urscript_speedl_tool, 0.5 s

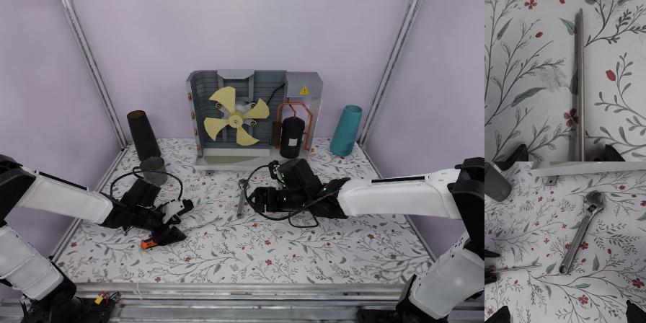R 60 539 462, -53 65 55, 85 40 34, 93. L -210 647 434, 54 80 27, 43 2 -90, 62. Camera 661, -1 64 77, 100 1 0

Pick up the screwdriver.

speedl(in_tool([0.000, 0.000, 0.000, 0.00, 0.00, 0.00]), a=5) # right
rq_move(0) # right
speedl(in_tool([-0.017, 0.010, -0.031, -0.06, -0.14, 0.02]), a=5) # left
rq_move(85) # left
